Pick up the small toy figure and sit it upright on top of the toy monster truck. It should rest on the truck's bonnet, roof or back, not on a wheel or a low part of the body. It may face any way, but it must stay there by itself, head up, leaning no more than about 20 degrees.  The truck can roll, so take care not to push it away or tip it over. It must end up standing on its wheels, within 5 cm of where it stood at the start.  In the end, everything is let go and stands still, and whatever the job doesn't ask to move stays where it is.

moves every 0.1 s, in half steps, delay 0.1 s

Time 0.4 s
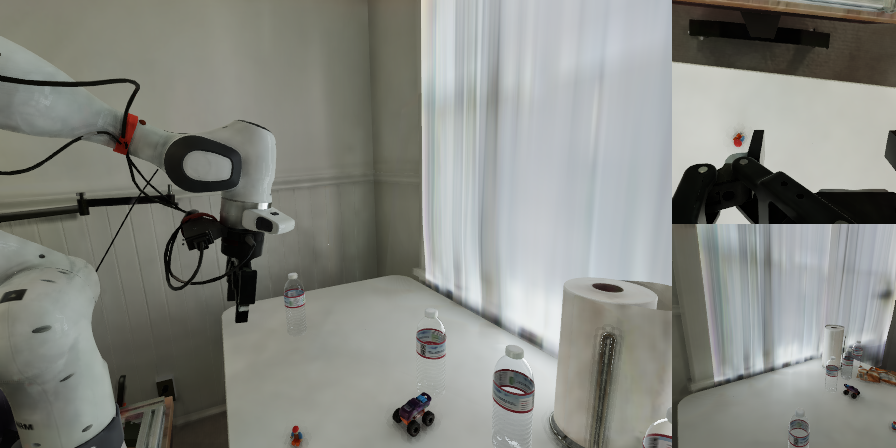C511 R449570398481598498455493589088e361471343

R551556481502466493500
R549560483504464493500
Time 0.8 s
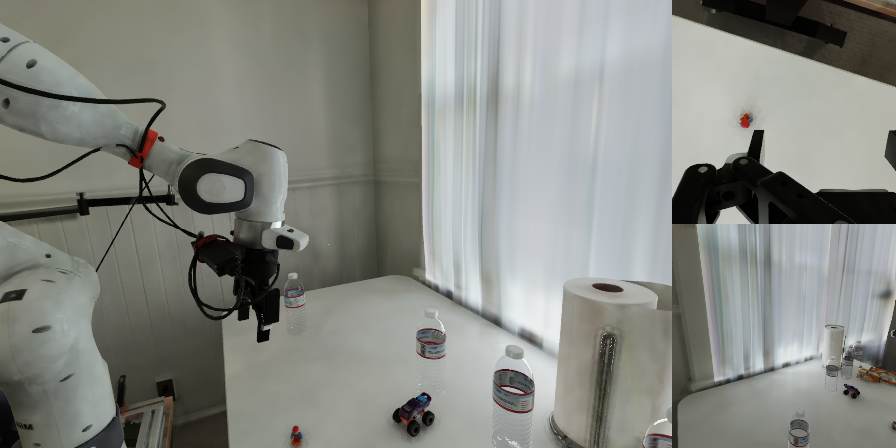C511 R457579395485599497437493578088e369467346

R544560485504464493500
R548566486504460491500
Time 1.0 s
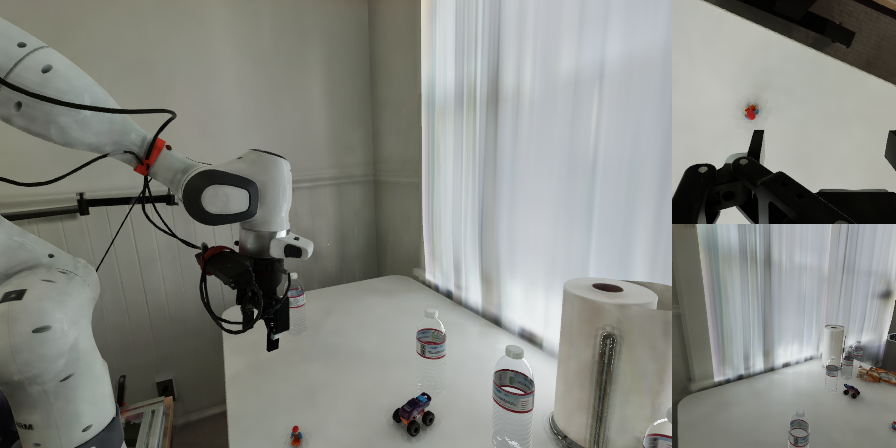C511 R460583394487599497432493573088e372466347

R539552490504468493500
R539562490504466493500
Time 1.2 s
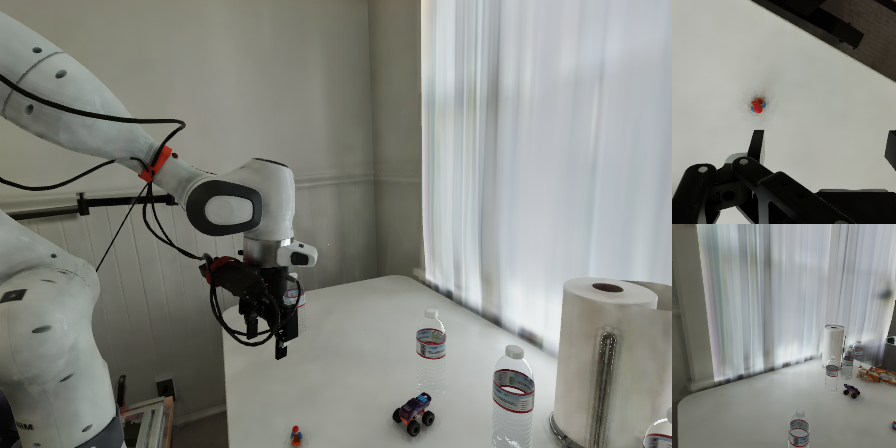C511 R462587393489599497426494567088e374465348

R545568489504460491500
R537554491504468493500
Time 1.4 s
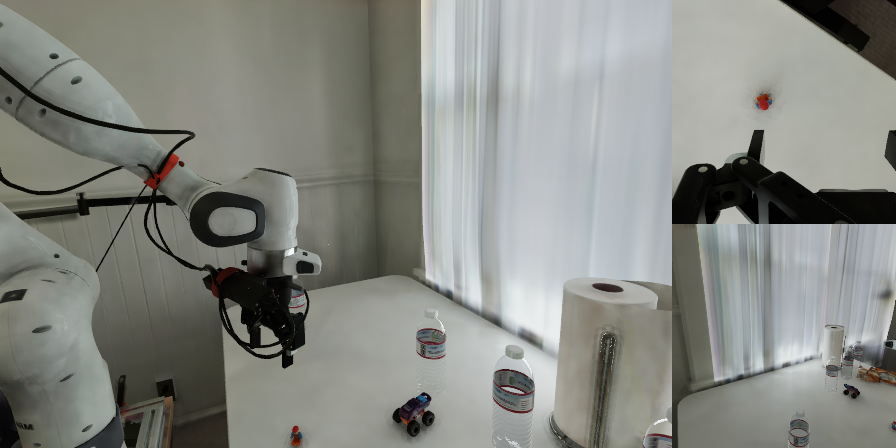C511 R465591392491600497421494562088e378464349

R537560491504466493500
R537558493504466493500
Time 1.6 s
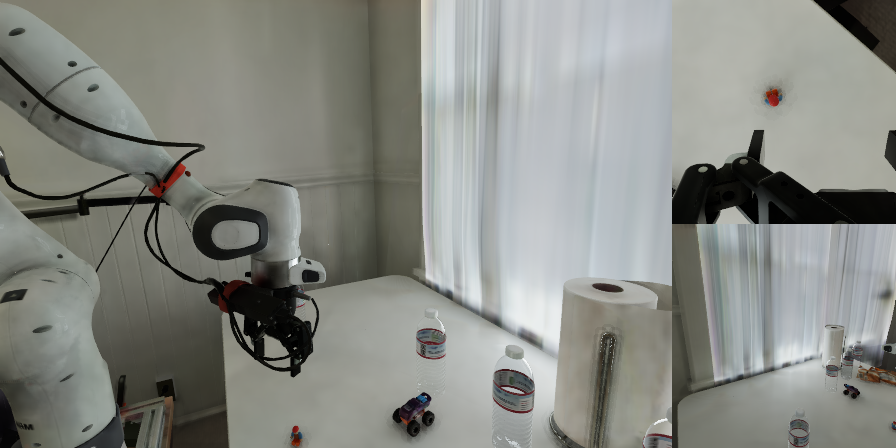C511 R467596391493600498416495554088e384462351

R535556493504468493500
R531554492502470493500
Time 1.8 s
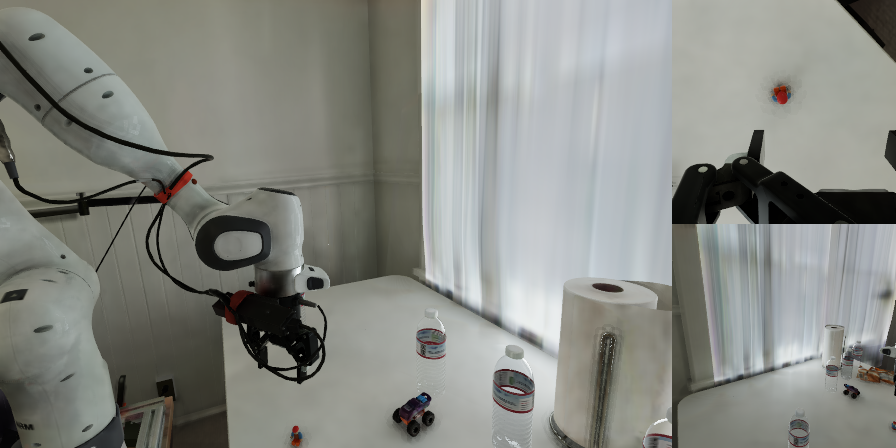C511 R469599390494600498413496548088e387462352

R527548493502474493500
R526540496502476493500
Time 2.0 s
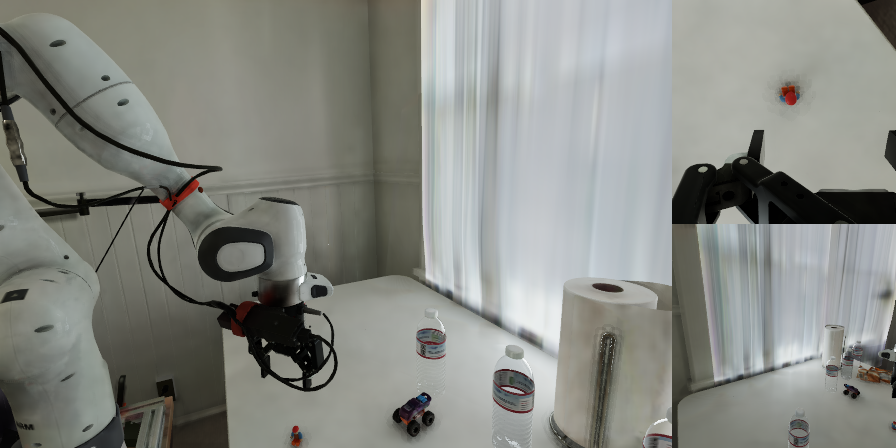C511 R471603389496600499409497541088e392461354

R522534496503480495500
R518526497501484496500
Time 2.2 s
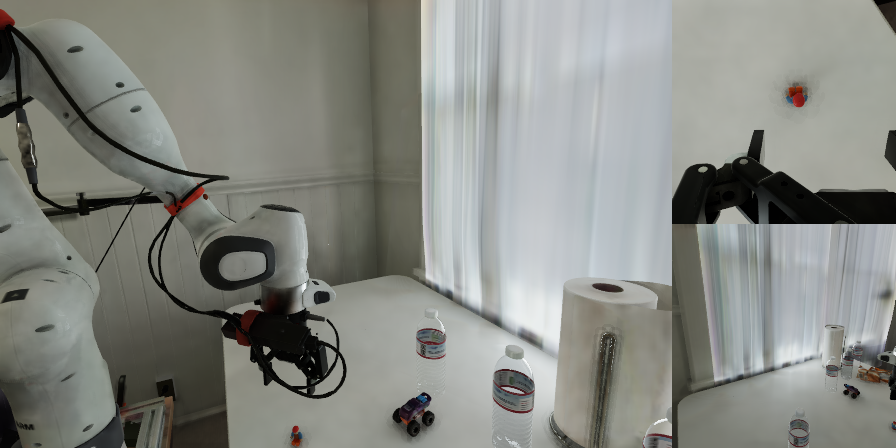C511 R472606389497600499407497538088e395461355

R516522498501486496500
R516520500501486496500
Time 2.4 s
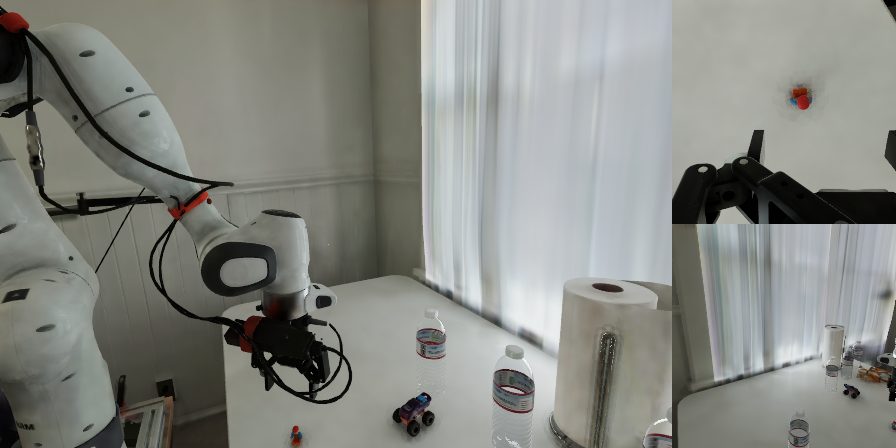C511 R473608389497600499406497534088e398461357

R516518500503486495500
R516520498503486495500
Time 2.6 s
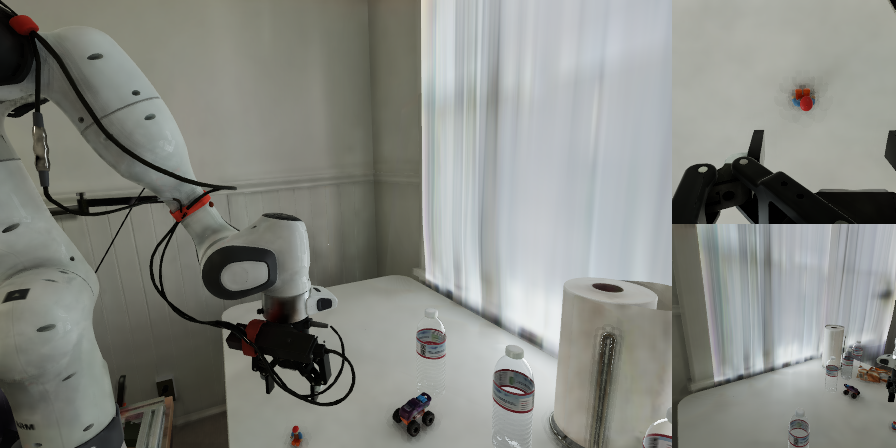C511 R473609389497600499405498532088e399461357

R514514498503490495500
R510510499501494496500
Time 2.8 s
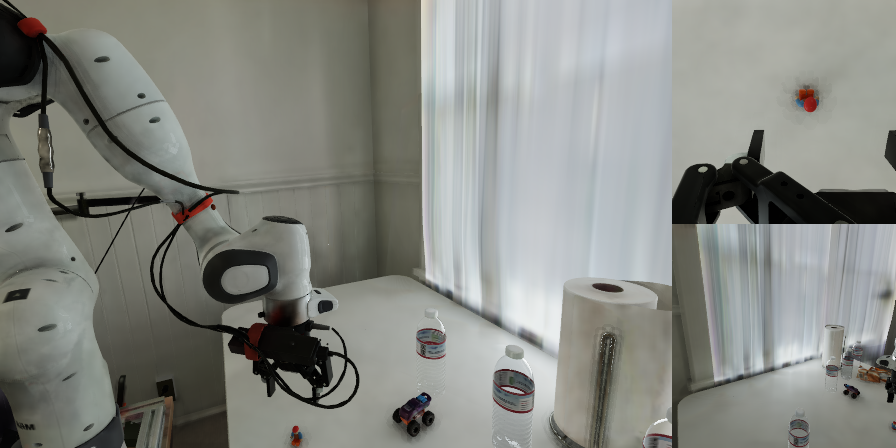C511 R474610388498600500404498529088e401461358

R509504502
R507502502
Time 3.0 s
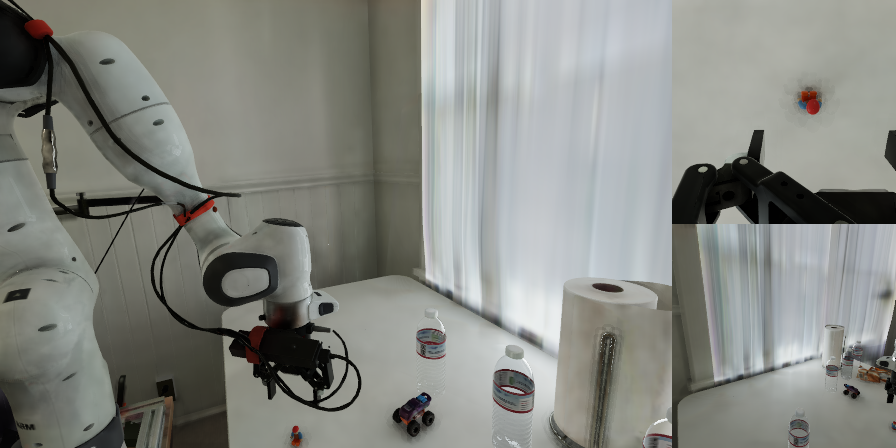C511 R474611388498600500404498529088e401461358

R509500502
R509500502
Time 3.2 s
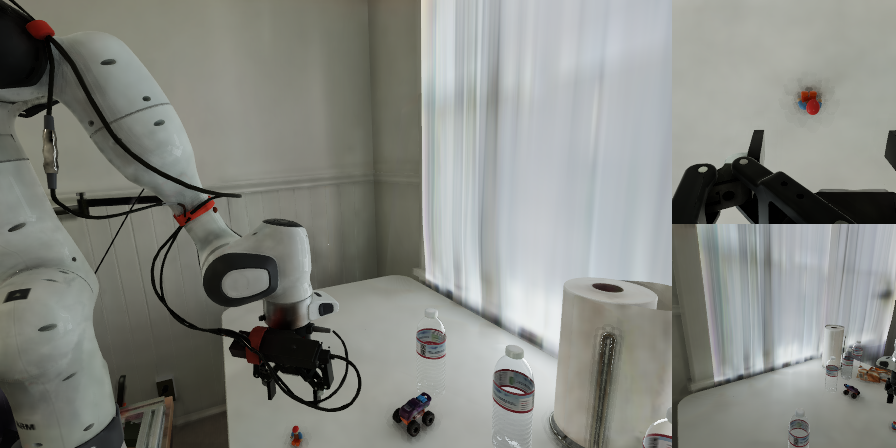C511 R474611388498600500404498529088e402461358

R506500500
hold
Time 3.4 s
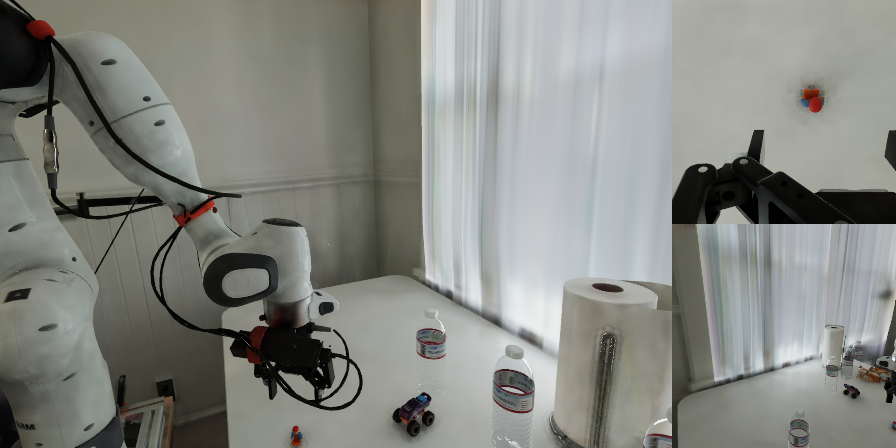C511 R475611389499600500404499528088e402461358

hold
hold
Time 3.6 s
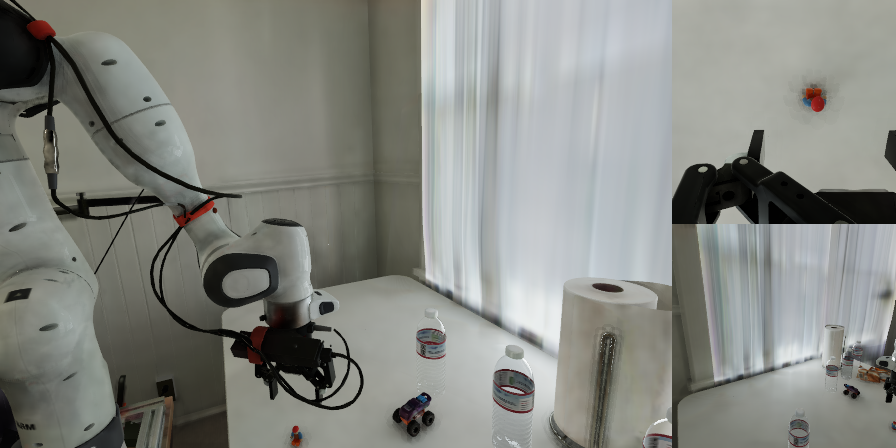C511 R475611389500600500404500528088e402461358

hold
hold
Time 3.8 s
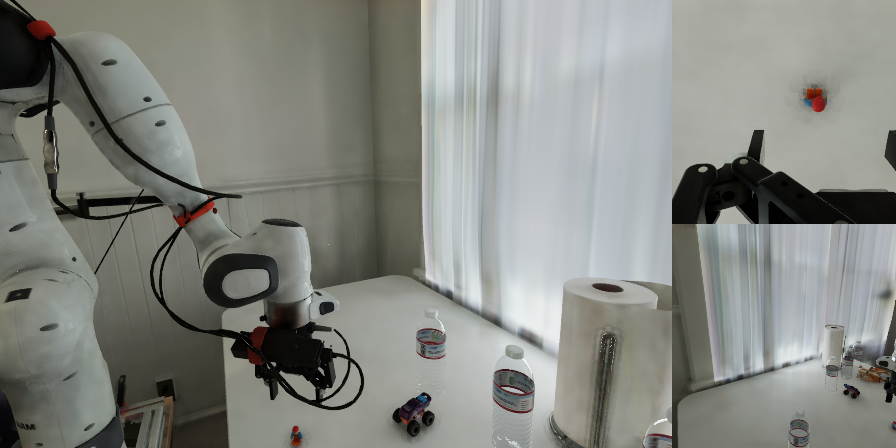C511 R475611388500600500404500528088e402461358

R497516495500496500460
R493532487500494500460
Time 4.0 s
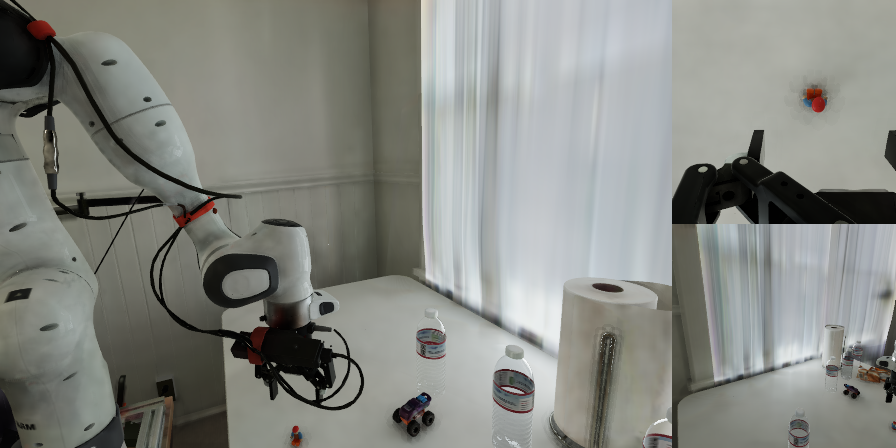C511 R475611388500600500404500527086e402461358

R493552487500494500463
R493562489500496502474
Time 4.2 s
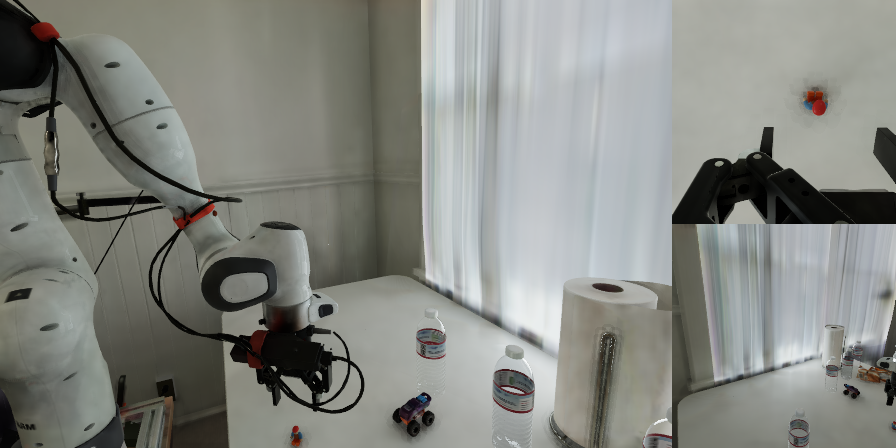C511 R475613388500600500403500526070e404461359

R496562493499498502484
R500546498499500502494
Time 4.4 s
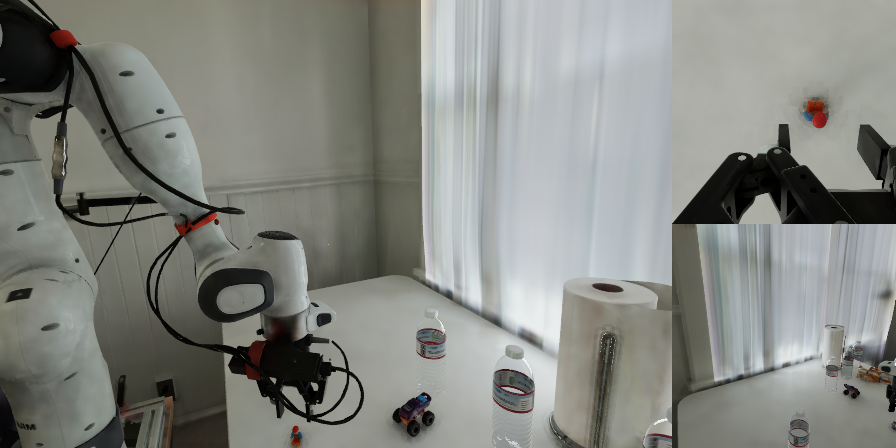C511 R474618386500600500403500524048e409462362

R502538501
R505530503
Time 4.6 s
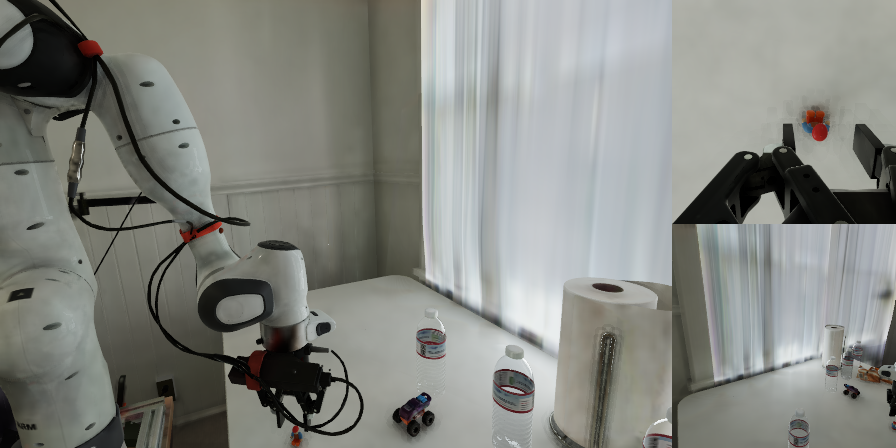C511 R473621386500600499403500523048e412463364

R507526504
R509522504
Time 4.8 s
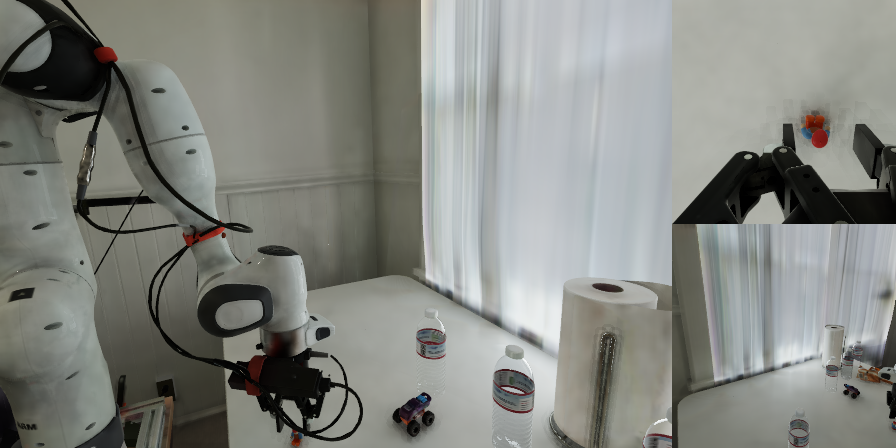C511 R473623386500600500403500523048e415463366

R509522504
R509522504
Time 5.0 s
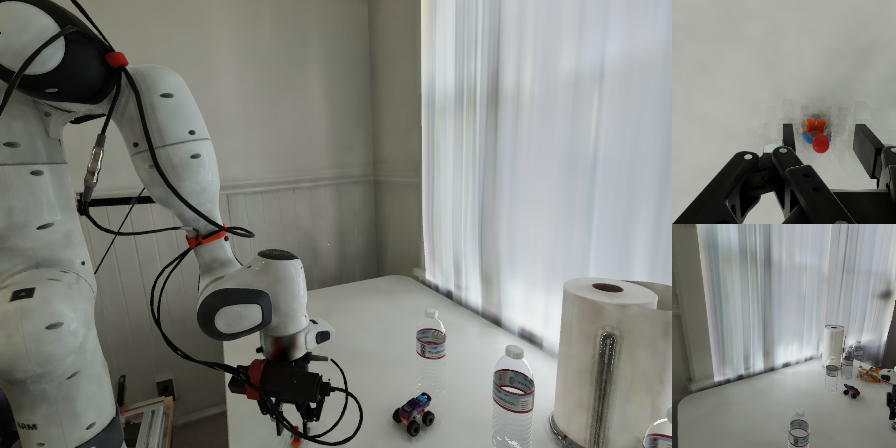C511 R473625386500600500403500523048e416464367

R508518506
R508516506
